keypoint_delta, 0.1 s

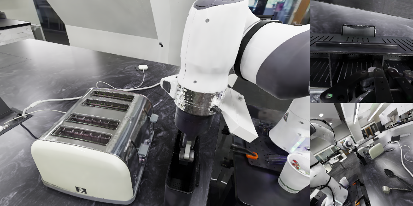R 86 356 273, -1 100 -1, -24 -1 -97, 3. Camera 464, 2 57 82, 100 -4 0

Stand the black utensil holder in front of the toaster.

R495507487502499499502500508
